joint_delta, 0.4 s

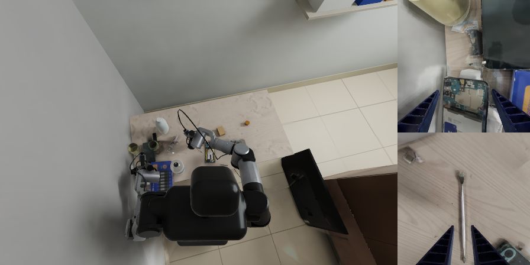R joints -72 -16 71 -65 -60 68 -66, 410 41 40, 17 17 -97, 69 -73 0, 27. L joints 19 24 2 -129 -3 85 77, 234 422 52, 33 41 -85, 16 -91 -38, 81. Camera 65 31 1279, 33 -2 -94, -2 -100 1

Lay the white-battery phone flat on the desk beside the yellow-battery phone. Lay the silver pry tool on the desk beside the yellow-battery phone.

R500500500500500500500499 L500504501505505498504499
